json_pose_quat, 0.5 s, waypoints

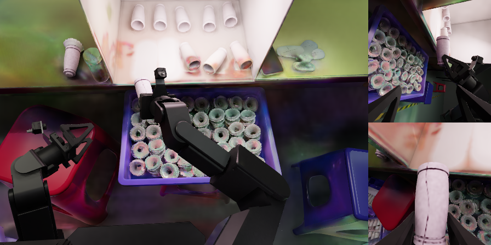R 502 -106 66, 62 43 -66, 23 -90 -37, 43. L 394 56 77, 66 -68 -32, 13 -31 94, 79. Camera 107 -176 750, 42 -5 -91, -5 -100 3
{"right": {"position": [0.502, -0.106, 0.066], "rotation": [0.220, -0.910, -0.040, -0.349], "gripper": 0.043}, "left": {"position": [0.394, 0.056, 0.077], "rotation": [0.528, 0.770, 0.255, 0.252], "gripper": 0.079}}

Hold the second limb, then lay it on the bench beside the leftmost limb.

{"right": {"position": [0.434, -0.051, 0.055], "rotation": [0.300, -0.905, -0.002, -0.302], "gripper": 0.000}, "left": {"position": [0.393, 0.045, 0.066], "rotation": [0.554, 0.745, 0.278, 0.247], "gripper": 0.080}}
